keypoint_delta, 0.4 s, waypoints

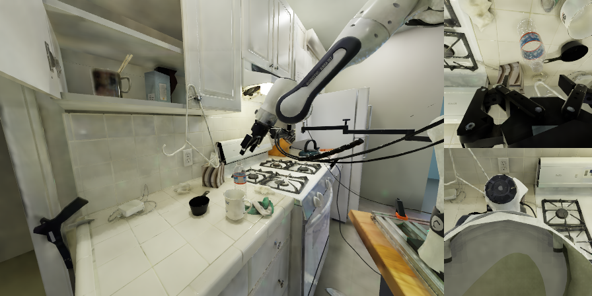R 111 134 678, -41 85 32, -63 -1 -78, 85. Camera 376, 0 15 99, 100 3 0

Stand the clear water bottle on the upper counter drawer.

R491515495481497482515499519
